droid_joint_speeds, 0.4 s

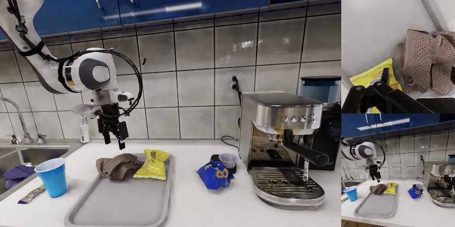R joints 21 10 -20 -135 5 144 20, 513 10 148, 0 -1 -100, 42 91 -1, 86. Camera -3 -337 414, 94 22 -25, 21 -97 -7

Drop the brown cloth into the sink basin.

[0.02, 0.06, 0.03, -0.08, 0.04, 0.13, 0.03, 0.07]
